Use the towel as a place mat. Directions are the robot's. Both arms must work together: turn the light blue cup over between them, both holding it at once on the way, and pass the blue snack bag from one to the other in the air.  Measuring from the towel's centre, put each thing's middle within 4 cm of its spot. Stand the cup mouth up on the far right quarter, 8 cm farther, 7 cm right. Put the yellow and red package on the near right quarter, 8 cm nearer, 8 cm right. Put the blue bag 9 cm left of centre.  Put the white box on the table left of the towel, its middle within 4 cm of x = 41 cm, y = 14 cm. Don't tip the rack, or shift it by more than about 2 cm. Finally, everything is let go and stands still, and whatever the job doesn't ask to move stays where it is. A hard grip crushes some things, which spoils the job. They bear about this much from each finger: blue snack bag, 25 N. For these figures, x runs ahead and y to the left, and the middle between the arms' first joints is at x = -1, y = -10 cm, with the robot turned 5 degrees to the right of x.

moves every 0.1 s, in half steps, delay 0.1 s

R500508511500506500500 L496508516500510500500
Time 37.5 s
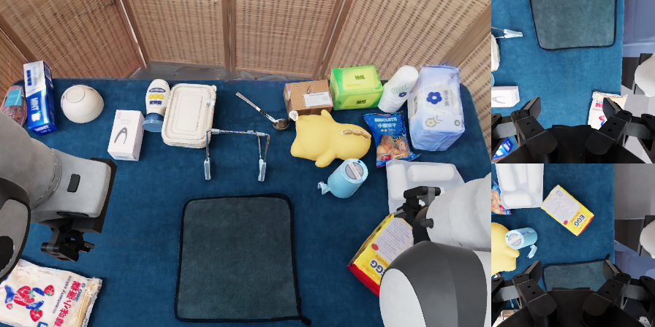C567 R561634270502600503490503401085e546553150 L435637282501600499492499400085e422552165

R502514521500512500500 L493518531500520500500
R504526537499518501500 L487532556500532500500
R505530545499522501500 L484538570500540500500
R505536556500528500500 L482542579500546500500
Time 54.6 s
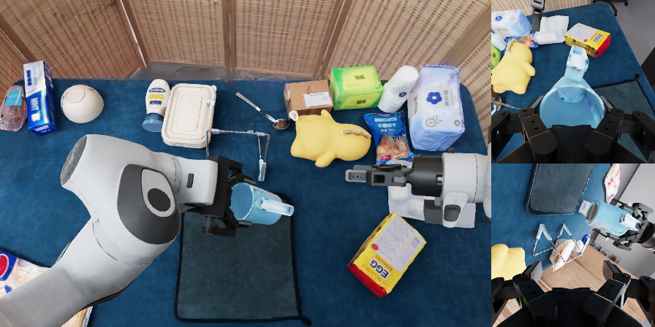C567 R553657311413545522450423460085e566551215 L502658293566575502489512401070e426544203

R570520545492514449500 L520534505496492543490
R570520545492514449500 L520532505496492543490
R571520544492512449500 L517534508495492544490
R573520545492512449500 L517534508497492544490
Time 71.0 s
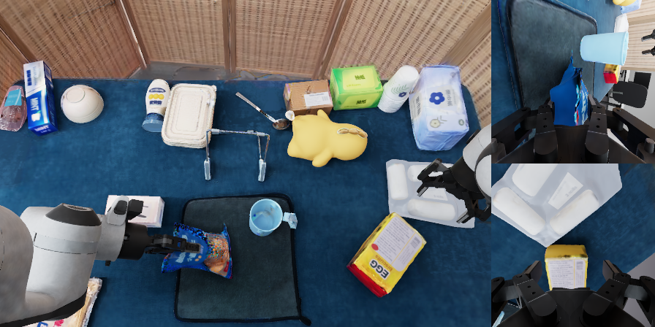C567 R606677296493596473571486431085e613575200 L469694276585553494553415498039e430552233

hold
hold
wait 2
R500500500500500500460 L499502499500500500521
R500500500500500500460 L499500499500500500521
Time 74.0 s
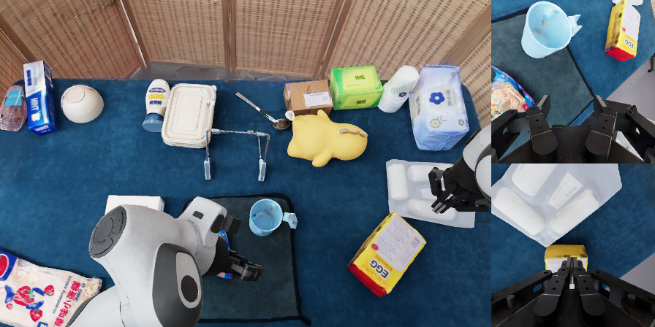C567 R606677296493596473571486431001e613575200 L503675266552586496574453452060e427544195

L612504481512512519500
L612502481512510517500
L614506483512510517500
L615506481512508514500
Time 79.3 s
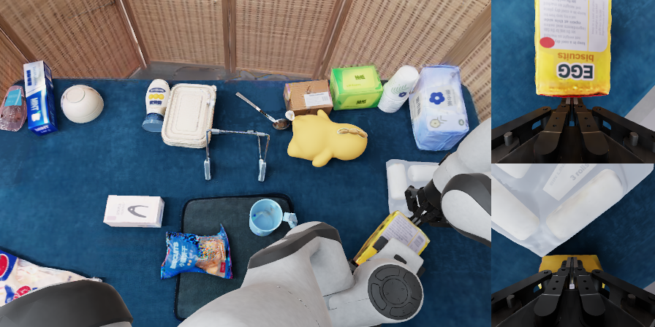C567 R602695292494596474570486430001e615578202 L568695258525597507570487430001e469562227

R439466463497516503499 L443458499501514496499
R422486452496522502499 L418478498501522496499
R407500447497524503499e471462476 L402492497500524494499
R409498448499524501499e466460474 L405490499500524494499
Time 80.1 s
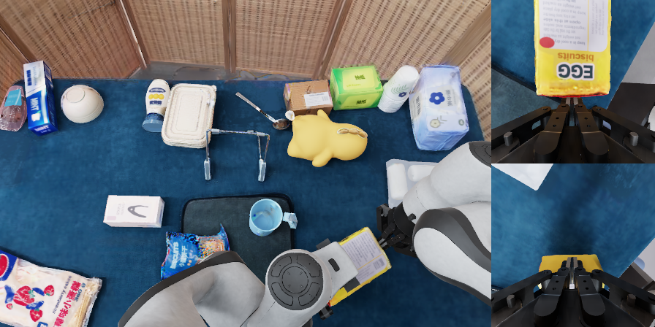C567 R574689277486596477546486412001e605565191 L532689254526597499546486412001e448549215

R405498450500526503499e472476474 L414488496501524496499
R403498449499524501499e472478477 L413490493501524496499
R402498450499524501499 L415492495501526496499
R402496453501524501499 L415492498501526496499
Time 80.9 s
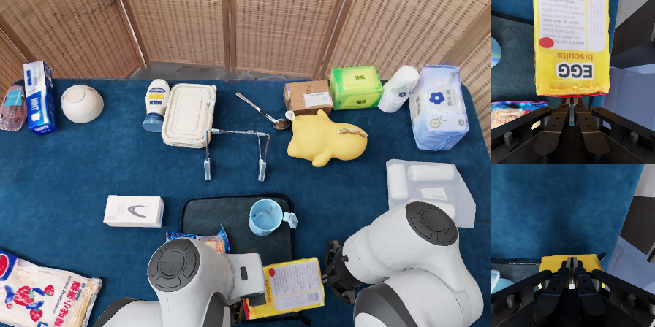C567 R541690258479596483513486402001e597559185 L494690251524596489513486402001e438545194

R489534500 L513532504
R486522503 L512522505
R485512502 L510508504
R486514501e509508519 L511510502
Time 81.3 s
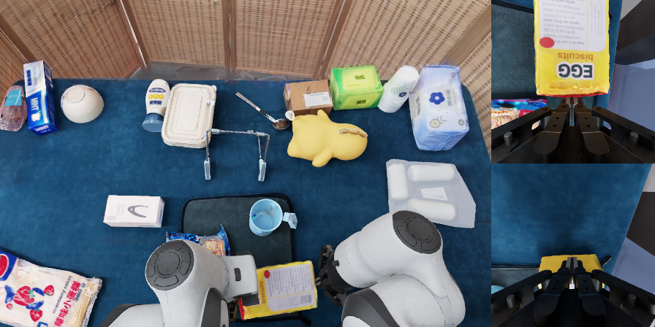C567 R540697258478596483512486402001e594557192 L493696251524596489513485402001e440545202

R489508500e510508512 L514506502
R489500500 L513500504
R487496499 L511494502
R487496499 L511496502
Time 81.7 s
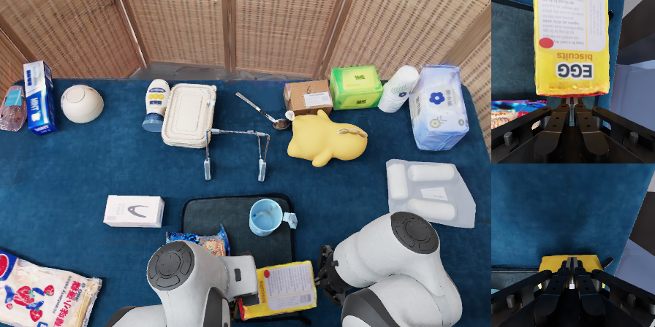C567 R540699258478596483512486402001e594557194 L493698251525596489513485402001e441546205

R487496499 L511496502
R487496499 L511496502
R487496499 L511496502
R487496499 L511496502
R487496499 L511496502
R487496499 L511496502
R487496499 L511496502
R487496499 L511496502
R487496499 L511496502
R500494500501500496540 L497494500500502503540
R514492502501500490540 L484492499500502508540
R524480506502498486540 L472478498499502513540
R529468507502498486540 L465470500499502516540
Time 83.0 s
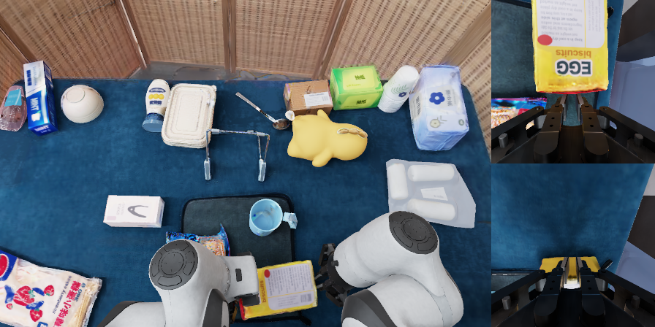C567 R542698258482597484512485402016e593557192 L492696251521597488512486402018e440546201

R526440510502498489540 L469444501499500513540
R519418512502498491540 L478424507499500510540
R524402525502498491540 L477406516500502508540
R530404533501498490539 L470406527499502510536
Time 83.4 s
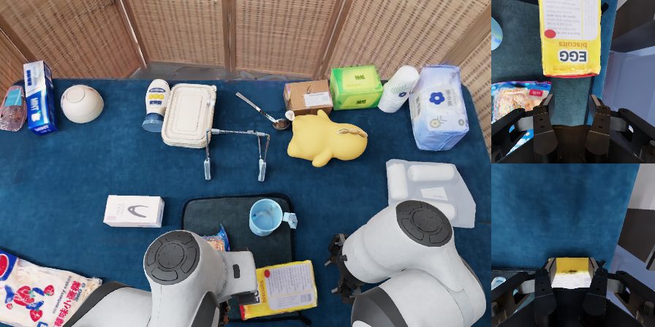C567 R547685261490598485512486402050e595557181 L487684252513598488512486402053e435546183

R527412539500500492531e522520474 L470416532498500509528
R526418537500500494522e516516485 L471424531497500506519
R521438527500500497514 L477444522499500504510
R515454519500498497506 L481458515
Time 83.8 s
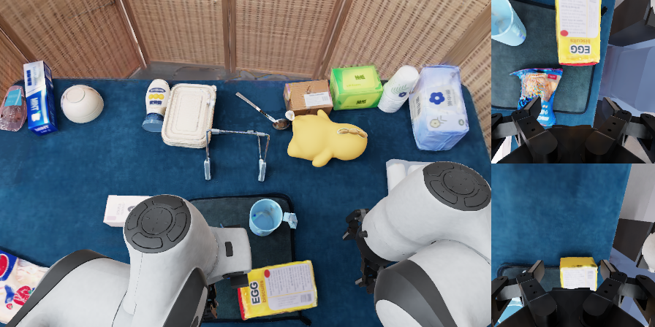C567 R553668268495599485512486402082e599561175 L481667259508599487512486402084e432550170

R505478507 L492482506
R501490501 L496494502
hold
hold
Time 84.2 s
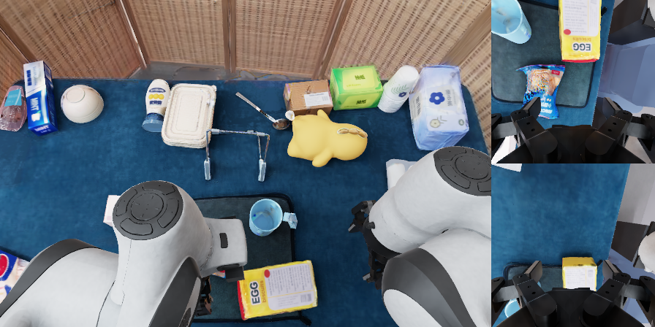C567 R554664270496599485512486402085e599561174 L480663260508599487512486402085e432551168

hold
hold
hold
hold
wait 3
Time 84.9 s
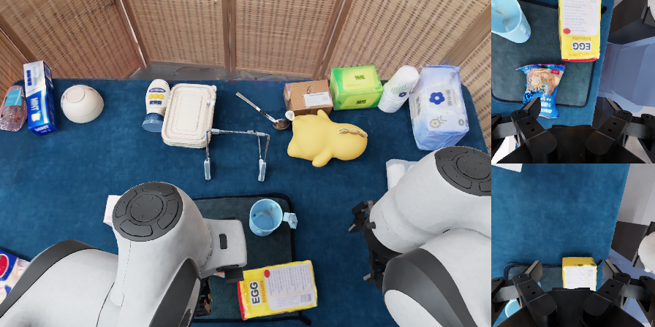C567 R554664270496599485512486402085e599561174 L479663260507599487512486402085e432551168

hold
hold
hold
hold
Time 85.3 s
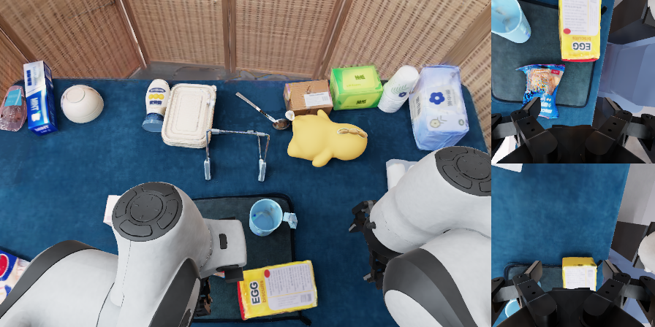C567 R554664270496599485513486402085e599561174 L479663260507599487512486402085e432551168

hold
hold
hold
hold
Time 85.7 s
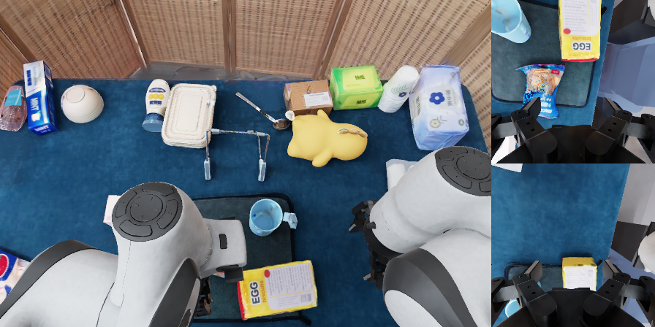C567 R554664270496599485512486402085e599561174 L479663260508599487512486402085e432551168

hold
hold
hold
hold
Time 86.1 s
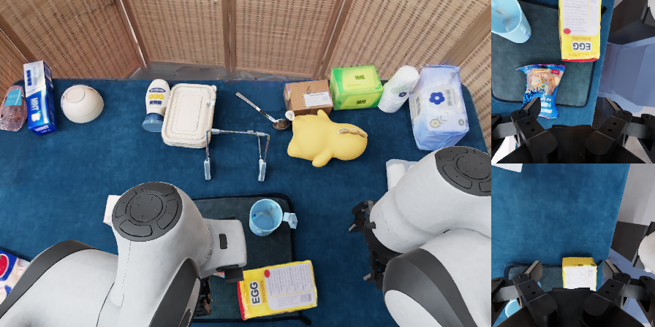C567 R554664270496599485512486402085e599561174 L479663260508599487512486402085e432551168

done
